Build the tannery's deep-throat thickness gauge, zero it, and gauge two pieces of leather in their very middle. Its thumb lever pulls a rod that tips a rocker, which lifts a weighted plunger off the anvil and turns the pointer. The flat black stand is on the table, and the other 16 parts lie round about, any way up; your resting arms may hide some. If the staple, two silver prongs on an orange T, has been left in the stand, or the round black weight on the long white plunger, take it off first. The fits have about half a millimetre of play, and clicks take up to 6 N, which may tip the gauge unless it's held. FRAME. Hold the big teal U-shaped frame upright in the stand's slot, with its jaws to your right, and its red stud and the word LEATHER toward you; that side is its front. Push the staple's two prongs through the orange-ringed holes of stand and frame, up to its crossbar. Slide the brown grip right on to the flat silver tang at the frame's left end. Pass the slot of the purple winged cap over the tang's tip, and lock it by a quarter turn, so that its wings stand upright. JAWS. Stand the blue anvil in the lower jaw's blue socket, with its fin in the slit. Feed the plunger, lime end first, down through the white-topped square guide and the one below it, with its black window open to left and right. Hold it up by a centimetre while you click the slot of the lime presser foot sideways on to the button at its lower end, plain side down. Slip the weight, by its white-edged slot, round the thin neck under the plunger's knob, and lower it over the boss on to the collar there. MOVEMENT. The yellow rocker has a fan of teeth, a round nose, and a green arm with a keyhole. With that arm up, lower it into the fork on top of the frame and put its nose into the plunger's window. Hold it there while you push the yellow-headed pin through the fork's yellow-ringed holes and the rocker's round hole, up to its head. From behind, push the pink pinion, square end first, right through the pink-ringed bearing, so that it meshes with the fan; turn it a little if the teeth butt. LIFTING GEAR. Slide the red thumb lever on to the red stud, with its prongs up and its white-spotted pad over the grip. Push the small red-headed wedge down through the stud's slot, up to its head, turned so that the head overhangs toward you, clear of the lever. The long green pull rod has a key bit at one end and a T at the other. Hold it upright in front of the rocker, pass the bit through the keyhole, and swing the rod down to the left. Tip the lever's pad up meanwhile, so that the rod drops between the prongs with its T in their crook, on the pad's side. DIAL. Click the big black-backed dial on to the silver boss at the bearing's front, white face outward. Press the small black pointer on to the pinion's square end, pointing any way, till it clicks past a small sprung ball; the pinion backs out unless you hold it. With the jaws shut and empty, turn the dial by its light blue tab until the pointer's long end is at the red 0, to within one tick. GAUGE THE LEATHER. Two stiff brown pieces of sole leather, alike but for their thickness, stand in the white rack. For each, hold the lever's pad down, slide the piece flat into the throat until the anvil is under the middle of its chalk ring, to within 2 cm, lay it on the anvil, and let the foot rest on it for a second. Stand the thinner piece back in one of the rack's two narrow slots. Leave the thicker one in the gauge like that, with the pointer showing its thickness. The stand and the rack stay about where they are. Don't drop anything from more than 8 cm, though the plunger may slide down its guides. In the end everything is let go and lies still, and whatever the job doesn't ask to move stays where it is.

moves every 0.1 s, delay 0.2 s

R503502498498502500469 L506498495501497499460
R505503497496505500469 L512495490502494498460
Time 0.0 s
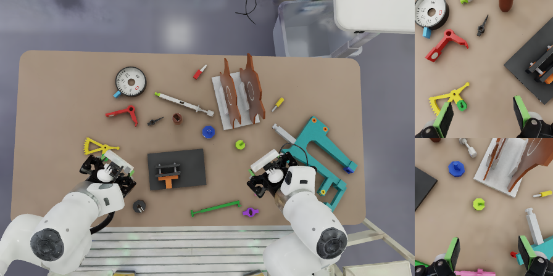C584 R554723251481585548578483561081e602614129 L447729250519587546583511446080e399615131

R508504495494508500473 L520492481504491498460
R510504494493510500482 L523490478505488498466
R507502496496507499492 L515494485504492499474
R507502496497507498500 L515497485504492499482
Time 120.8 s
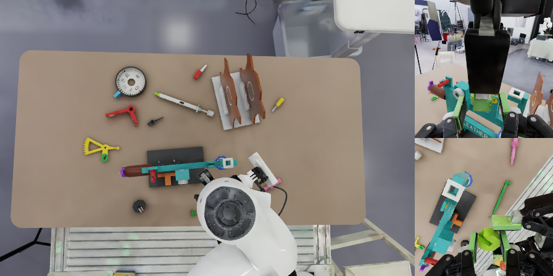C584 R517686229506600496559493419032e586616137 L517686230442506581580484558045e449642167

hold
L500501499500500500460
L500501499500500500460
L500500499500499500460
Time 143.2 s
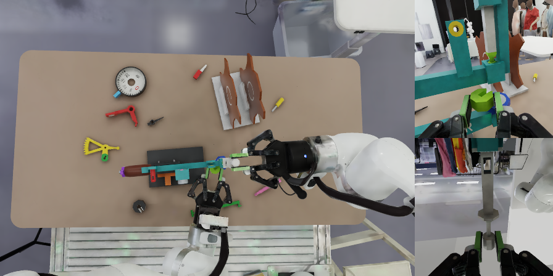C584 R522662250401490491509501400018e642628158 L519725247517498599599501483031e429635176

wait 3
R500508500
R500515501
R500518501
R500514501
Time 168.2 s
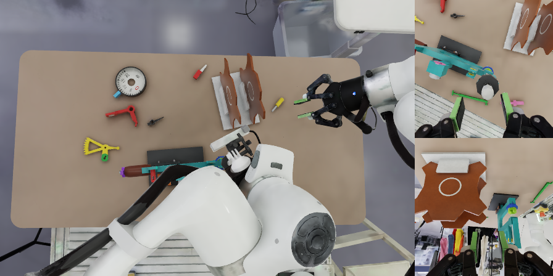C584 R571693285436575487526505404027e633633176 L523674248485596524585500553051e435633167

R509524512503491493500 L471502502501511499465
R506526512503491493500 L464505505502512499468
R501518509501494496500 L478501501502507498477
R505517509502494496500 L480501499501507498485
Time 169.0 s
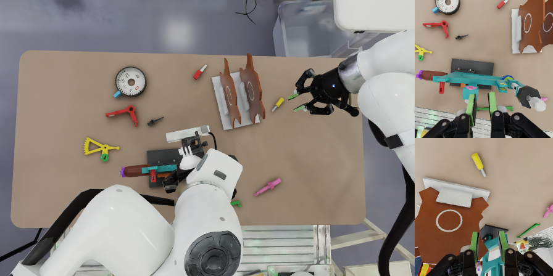C584 R575713294453586480549507413027e631645190 L499671250495595532596496526016e415618149

R508519509503492494500 L475503503501511499500
R505529512503490493500 L461501506502511498500
R502521510501494496500 L475500501502507498500
R505517509501495495500 L481501499502508499500
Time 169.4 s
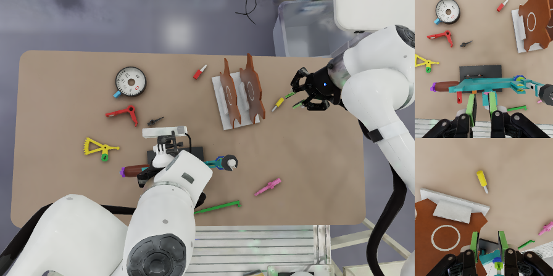C584 R576724298463591479560506421027e628650195 L485671252502594535599494511016e409615138

R507518509502493494500 L475502503502511499500
R505528512503491493500 L461501505502511498500
R502520509502494496500 L475500501501507498500
R504513508502496497500 L481502500501508499500
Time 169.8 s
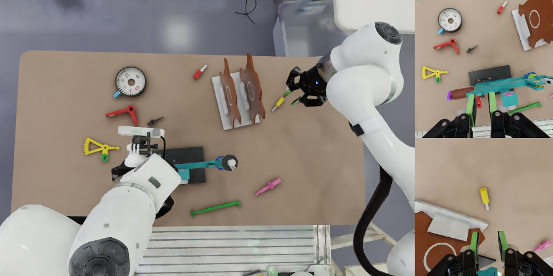C584 R578732302473594478569503427027e625655200 L473671253507593537600494497016e404615129

R506512507502495496500 L476504503502511499500
R505520508502494495500 L463504505502511497500
R502519508501495496500 L464508502502511497500
R503512507501496497500 L470511502502512498500
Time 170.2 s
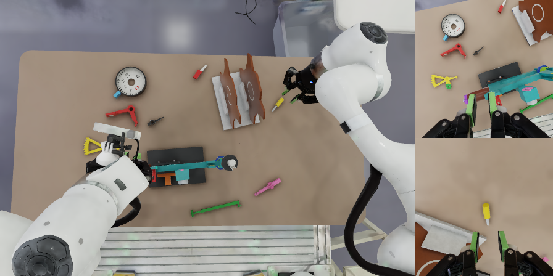C584 R580738304479596479574502433027e622659202 L462672254513592538598493483016e399615124

R503507505501497497500 L473512503502511499500
R501505502 L474515503502511498500
R500503501 L475518502502512498500
L473523502502512498500
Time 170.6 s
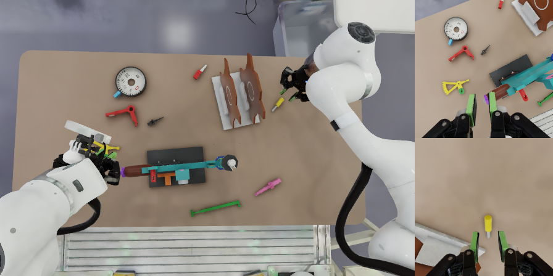C584 R581742306483596480577500436027e620662204 L451676255519591538595493468016e394616120

L483514501502507498500
L488514501502507498500
L485520501502510499500
L476530503502511498500
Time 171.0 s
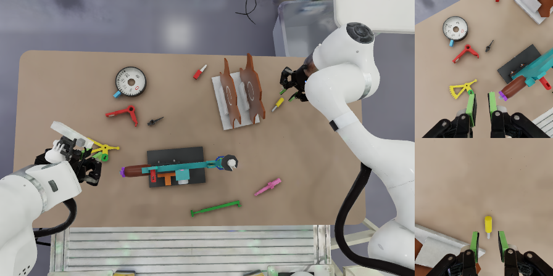C584 R581742306483596480577500436027e620662204 L442684256526589537589493455016e390616119

L486519503502507498500
L492518502502507498500
L490523502502510499500
L481534503502512498500
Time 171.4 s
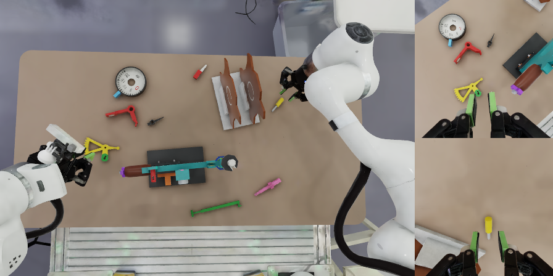C584 R581742306483597480577500436027e620662204 L435693256532588535582493443016e386617120

L489521502501507498500
L494518502501507498500e500499509
L492524502502510499500e501499512
L485537502502512498500
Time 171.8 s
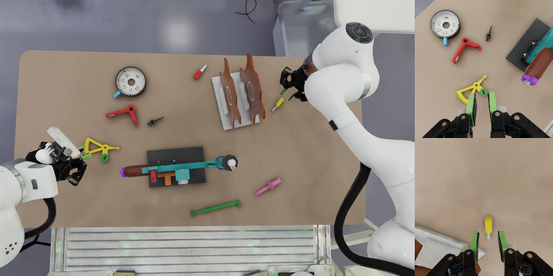C584 R581742306483597480577500436027e620662204 L430703257537587532573494432016e384617124

L490523502502507498500
L494519502502507498500
L491524502503510499500
L486536503502511498500
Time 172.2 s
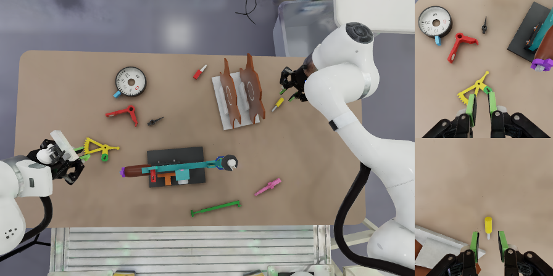C584 R581742306483597480577500436027e620662204 L426714257542586528562495422016e384616130

L491522503502507499500
L494519503502507499500
L491524502502509499500
L486533502501510498500
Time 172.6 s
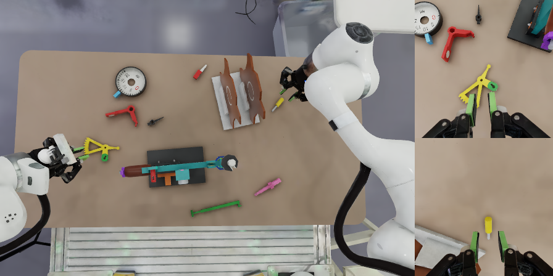C584 R581742306483597480577500436027e620662204 L422724258547585525551497414016e385616137

L492520504501506499500
L496512504501505499500
L495513501502505499500
L492516501501505499500
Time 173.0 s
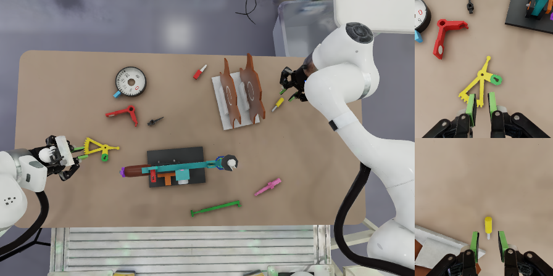C584 R581742306483597480577500436027e620662204 L418734258550584520539498408016e390616146

L495513502501504499500
L497508502
L497505501500501499500
L498505500500502500500
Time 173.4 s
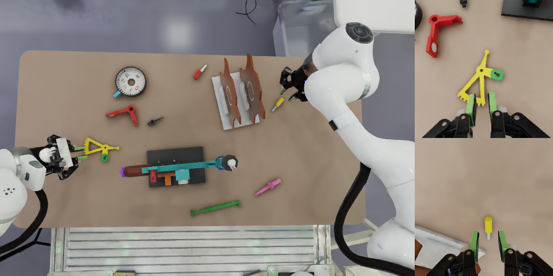C584 R581742306483597480577500436027e620662204 L416740258552583518533499406016e394617151

L497506501501502500500
L496508501501501499500
L497507501501501499500
L497505501
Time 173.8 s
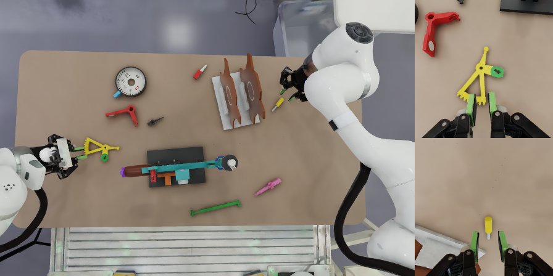C584 R581742306483597480577500436027e620662204 L415742258553583517530500405016e397618153

L498502501
hold
hold
hold
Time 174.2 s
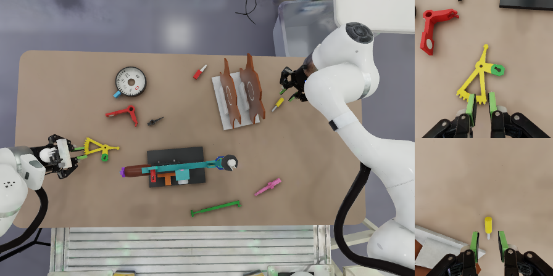C584 R581742306483597480577500436027e620663204 L414743258553583517529500404016e399618155

R499509498 L504508502
R498516496 L508514503
R497515497 L508514503
R499510498 L507509504
R499507498 L504506503
R499509497 L504509502
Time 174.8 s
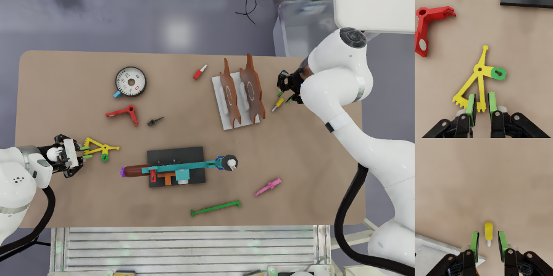C584 R580747305483596480577500436027e621663205 L417748259553583517529500404016e404620159

R499509498 L504509503
R500504499 L502504503
R499504499 L502503501
R499506498 L503504501
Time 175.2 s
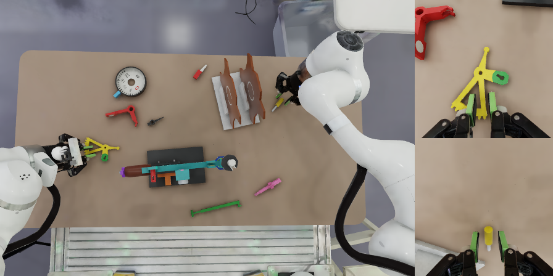C584 R580751305483596480577500436027e621664205 L419751260553583517530500404016e406621161

R499508498 L504507501
R499506499 L502506502
L501502502
hold
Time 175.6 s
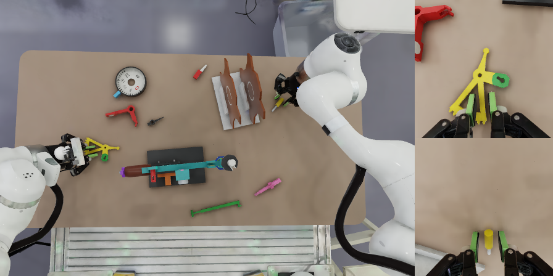C584 R579753304483596480577500436027e622664205 L420753260553583516529500404016e408621162

R500499499500500499472 L499500500500501500483
R500499499500500499472 L500500500500501500483
R500500499500500500476 L499500500500500500486
R501500499500500500485 L500501500500500500493
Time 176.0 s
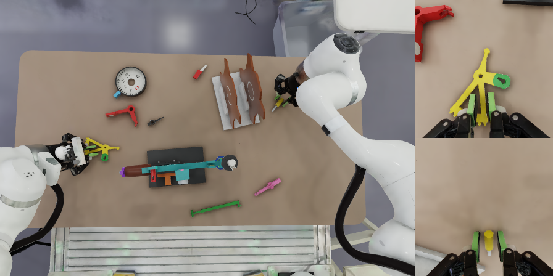C584 R579753304484597480577499436015e622664205 L420753260554583516529500404007e408621163

R501500500500500500487 L500501500500500500493
R499500500500500500487 L500500500500500500493
R499500500500500500487
hold
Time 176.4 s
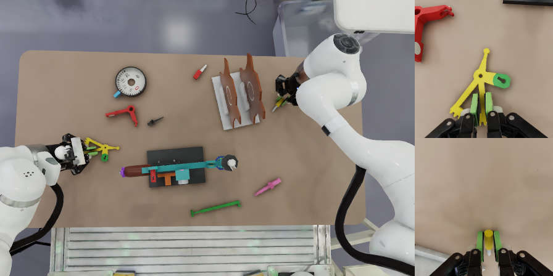C584 R579753304484597480577499436012e622663204 L420753260554583516529500404006e407621162

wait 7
R500492500 L500492500
R500483500 L500484500
R497469498501497504490 L503470499495499501493
R494461496502494509490 L506464497490498501493
R490455493503492512490 L511457497485498502493
R487452491504491514490 L513455497482497502493
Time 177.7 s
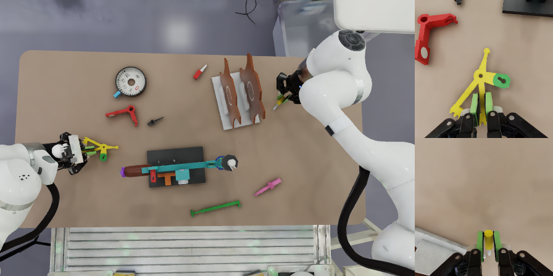C584 R577742304479596481579505439012e623660202 L421743260553584512531494405006e403619158

R483449491504490514490 L514453497481497503493
R485449491504490514490 L514452497482497503493
R484450491504490514490 L514452497482497502493
R482450491504490515490 L514452497482496502493
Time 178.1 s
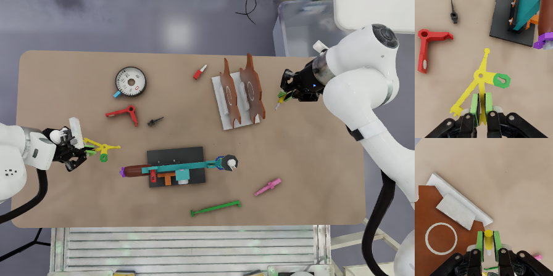C584 R572724301465592483584523450012e628654198 L427726259551586494535473410006e400618155

R479452489504490514490 L515454498482497503493
R476454488504491514490 L517454498482497503493
R471463486504491513490 L521455498481497502493
R469470484503491513490 L525457498482497502493
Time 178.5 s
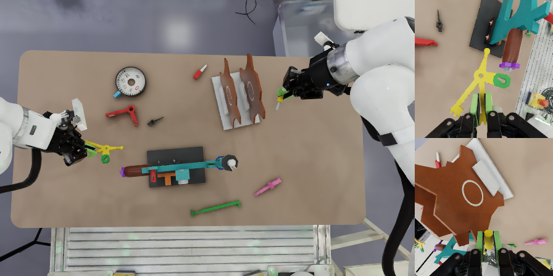C584 R562700297447583482582546466012e631651194 L435704257549583472541450424006e406620161

R469482485503492511490 L526465497484497502493e512513524
R471489487503494510490 L526471497487497501493e507511520
R477494489502496508490 L519478498489497500493
R476497488502495508490 L520484498490498501493
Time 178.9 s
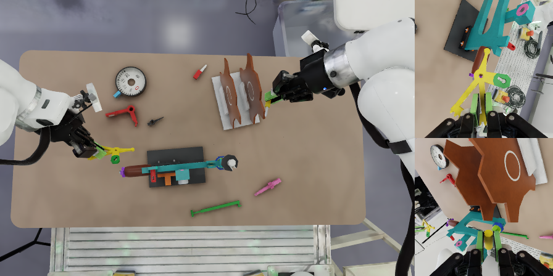C584 R550692292437575479578558477012e633651193 L445691256548576457545436438006e413625169

R473499486503494509490 L525488498490499502493
R467501485503494510490 L526489498490498501493
R469503485503494510490 L526491498490498501493
R471503486503493510490 L526493497490498501493
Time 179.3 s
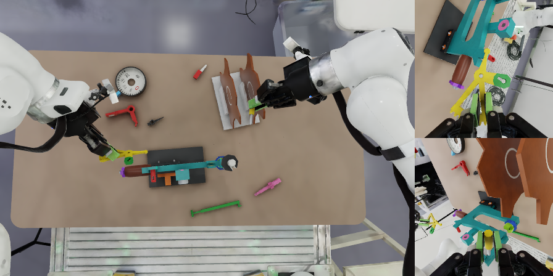C584 R536691285430567476571569486012e636653194 L456685255549569446549427451006e417630176

R469504486503493510490 L530496497489498501493
R482502492502496506490 L518497499494498501493
R483506492502497506490 L517497499493498501493e499508510
R480509490503495508490 L524494496490497501493e499510512
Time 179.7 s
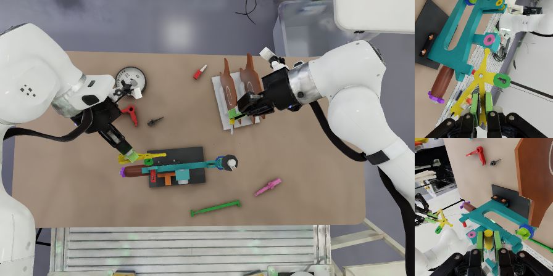C584 R525694280424559472562578494012e637658196 L467685254549561438551422463006e420636182

R470514486503494510490 L534496496488498501493
R476513487502495508490 L535500497488498501493
R484508487502496506490 L534497496487498501493
R489505487502496505490 L529495497488497501493
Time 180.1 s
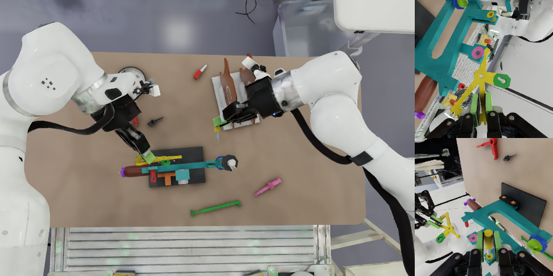C584 R516698275420552468554584501012e638662198 L477684252551553432553419476006e421640186

R494503488502498503490 L531497498489498502493
R500500489 L531496497489498502493
R503497490 L527496497490498501493
R503499494 L514497499495499500493e498507506
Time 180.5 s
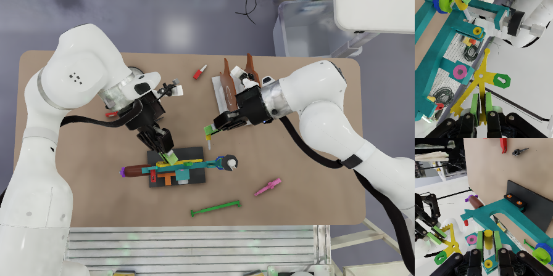C584 R511701270419548466549587505012e639666199 L491683250552541425555417492006e424647192

L509499500496499500493
L510501500496499501493
L513504498496499501493
L513504498497499501493
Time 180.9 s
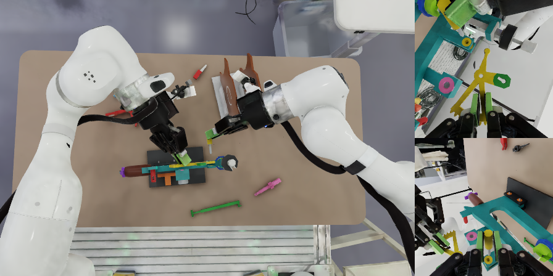C584 R512700268419548466550587505012e641665197 L498683250553534423555417501006e425651195

L507499499
L503501500
L501505501
L501507500
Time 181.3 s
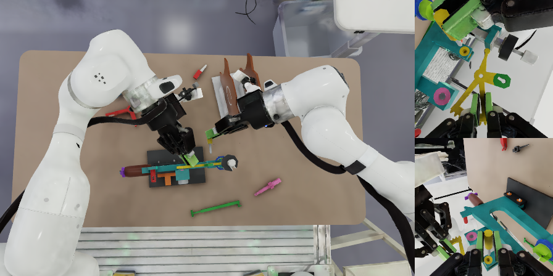C584 R512700268419548466549587505012e641665197 L502685249554532422556417505006e427653195

L500507499
L500504499
hold
hold
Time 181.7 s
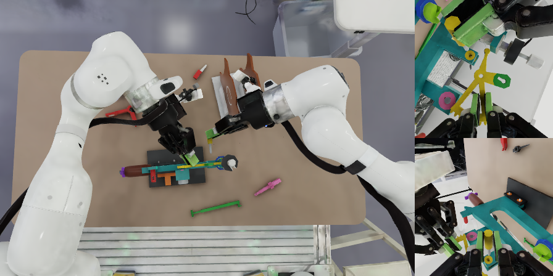C584 R512700268419548466549587505012e641665197 L502688249554531422556417505006e427654196

hold
hold
hold
hold
hold
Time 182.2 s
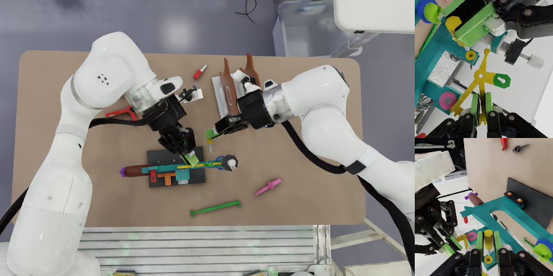C584 R512700268419548466549587505012e642665197 L502688249554532422556417505006e427653195

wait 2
L500503500
L500506500
L500507499
L500505500
L500505500
L500506500
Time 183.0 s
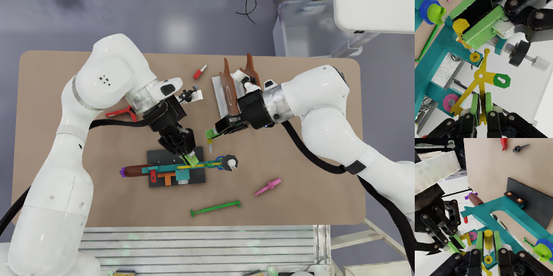C584 R512700268419548466549587505012e641665197 L502690249554532422556417505006e427653195

L500508500
L500507500
L500504501
hold
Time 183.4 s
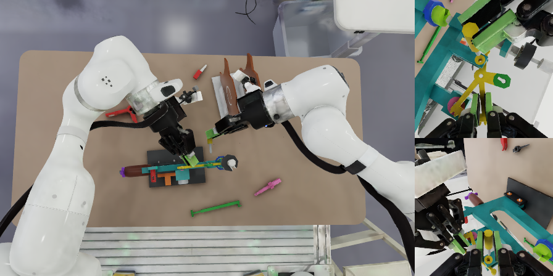C584 R512700268419548466549587505012e641665197 L502692249554532422556417505006e428653195

hold
hold
R500499497 L503504501
R500499494 L505507501
R500500492 L505506500
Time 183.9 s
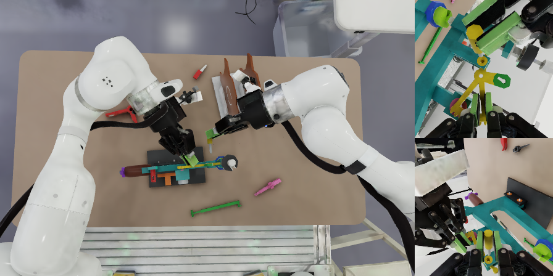C584 R512700268419548466549587505012e642665197 L502694249554532422556417505006e428654195

R501501492499501500490 L503501500
R501501495 L502498501
R500500498 L502499501
L505499501
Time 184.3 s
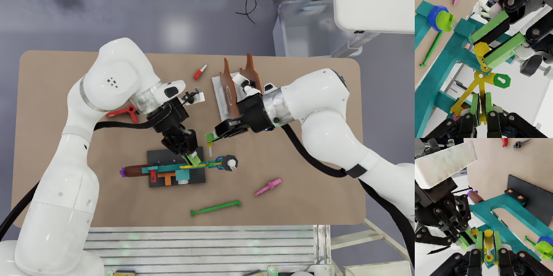C584 R512700265419548466550587504012e643665196 L503695249554533422556417504006e429655196

L507500501
L506499501
L505499501
L506500501
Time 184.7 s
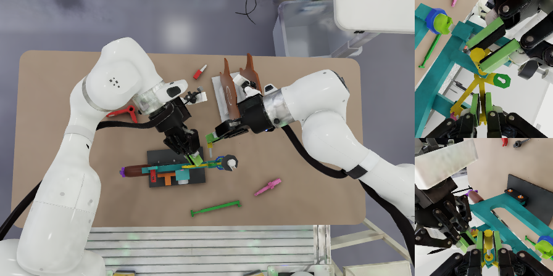C584 R512700265419548466549587504012e643665196 L505695249554532422556417504006e429656196

L506500501
L503500501
hold
hold
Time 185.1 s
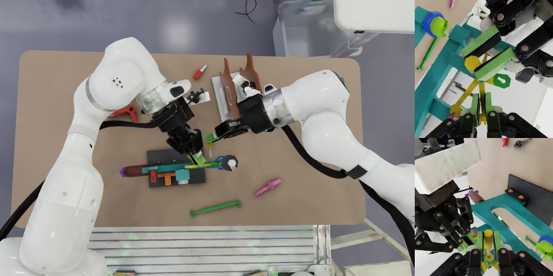C584 R512700265419548466549587504012e643665196 L507695249554532422556417504006e429657196

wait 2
R500500498
R501500495 L500500500499501500493
R501500494
R501499495
R500499495
